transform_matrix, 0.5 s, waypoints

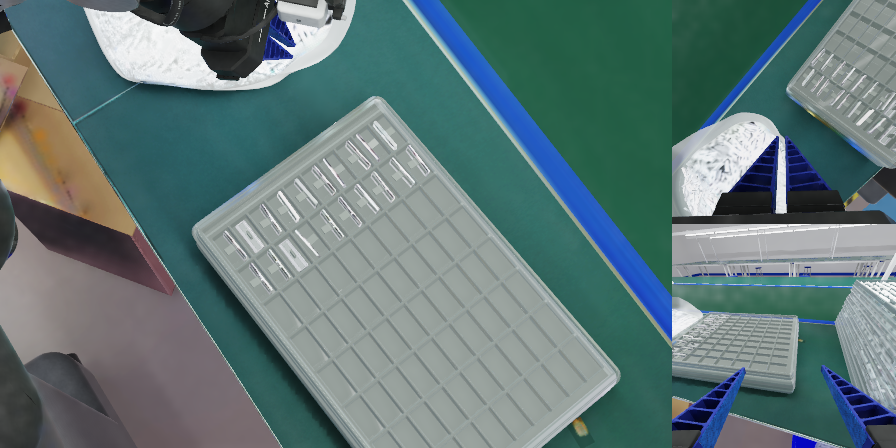R 234 -329 161, 93 23 -30, 23 -97 -2, 103. L 418 127 156, 43 -24 -87, -70 -70 -16, 11. Camera 191 -297 1105, 17 25 -96, 83 -56 0
right matrix: 0.297 0.235 0.926 0.234 0.056 -0.972 0.228 -0.329 0.953 -0.016 -0.302 0.161; gripper: 0.103
left matrix: 0.567 -0.700 0.433 0.418 -0.679 -0.696 -0.236 0.127 0.466 -0.161 -0.870 0.156; gripper: 0.011

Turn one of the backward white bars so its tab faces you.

left matrix: 0.264 -0.958 0.109 0.401 -0.956 -0.275 -0.101 0.040 0.126 -0.078 -0.989 0.122; gripper: 0.010
